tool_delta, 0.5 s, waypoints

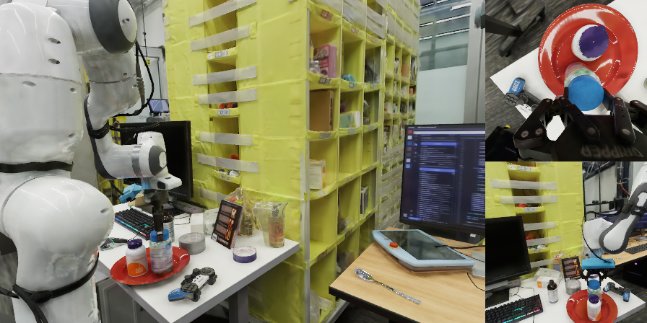R -291 362 869, 0 100 0, -29 0 96, 60. Camera 489, -1 14 99, 100 4 0

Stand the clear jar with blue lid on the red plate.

R499499497500500500522
